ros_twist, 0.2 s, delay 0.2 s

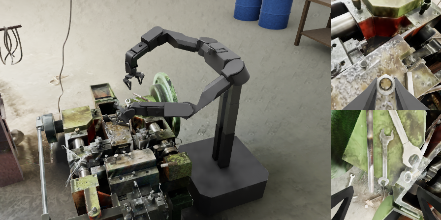R 504 -285 124, -8 15 -99, 86 52 0, 99. L 683 -9 41, 58 -38 -73, -53 -85 2, 26. Camera 871 1506 1155, -26 -78 -56, -95 32 0

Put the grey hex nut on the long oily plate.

right_twist: {linear: {x: 0.000, y: 0.000, z: 0.000}, angular: {x: 0.00, y: 0.00, z: 0.00}}
right_gripper: {position: 0.100}
left_twist: {linear: {x: -0.012, y: 0.006, z: -0.035}, angular: {x: 0.01, y: 0.01, z: 0.01}}
left_gripper: {position: 0.000}
